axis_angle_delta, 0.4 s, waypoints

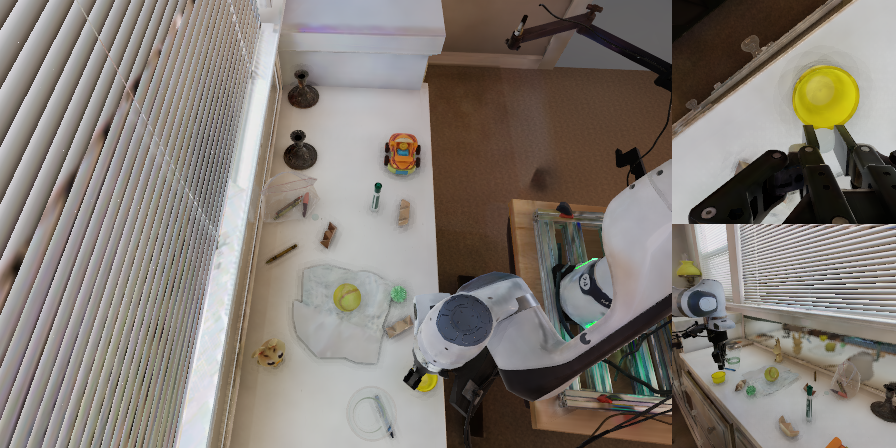R 419 210 81, -1 1 -100, 56 83 0, 19. Camera 580 365 989, 4 -45 -89, -100 -9 0

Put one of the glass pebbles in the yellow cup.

position: -1.0 1.2 -0.8; rotation: -0.33 -0.11 -0.94 1.3; gripper: 0.0
